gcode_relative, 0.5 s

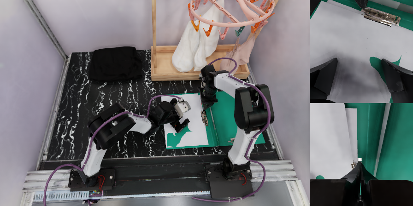R 332 -256 28, 11 -1 -99, 0 -100 1, 0. L 282 -130 21, 35 -83 -44, -92 -39 -1, 91. Camera -104 20 899, 48 -1 -88, -4 -100 -1

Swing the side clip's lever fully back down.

T1 G91 G1 X-22.7 Y-9.9 Z60.4 A-0.7 B-2.1 C-10.6 S15.3
T2 G91 G1 X0.4 Y0.1 Z0.1 A0.0 B0.0 C0.0 S91.2
